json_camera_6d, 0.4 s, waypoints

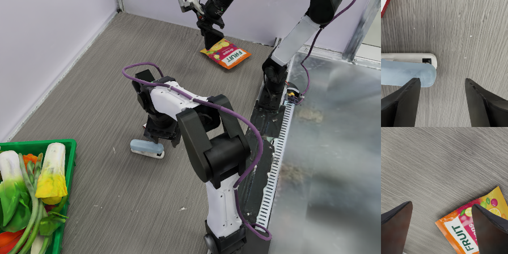R 49 -301 1109, -55 59 60, -20 -78 59, 69. L -72 38 963, 10 31 94, 97 18 -16, 50. Camera 868, 0 -60 -80
{"right": {"position": [0.049, -0.301, 1.109], "rotation": [-0.813, -0.206, -0.544, -0.197, -0.782, 0.591], "gripper": 0.069}, "left": {"position": [-0.072, 0.038, 0.963], "rotation": [0.222, -0.932, 0.287, 0.970, 0.180, -0.164], "gripper": 0.050}}

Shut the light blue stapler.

{"right": {"position": [0.049, -0.301, 1.109], "rotation": [-0.813, -0.205, -0.544, -0.199, -0.781, 0.591], "gripper": 0.069}, "left": {"position": [-0.075, 0.031, 0.916], "rotation": [0.168, -0.945, 0.280, 0.983, 0.141, -0.117], "gripper": 0.050}}
